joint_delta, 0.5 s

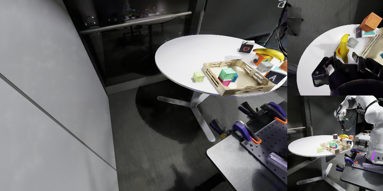R joints -38 52 -15 -63 4 108 -60, 480 -562 180, -18 -2 -98, -18 98 1, 66. Camera 139 544 543, 65 -24 -72, -43 -90 -8

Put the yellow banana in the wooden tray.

R500515506425498596489501
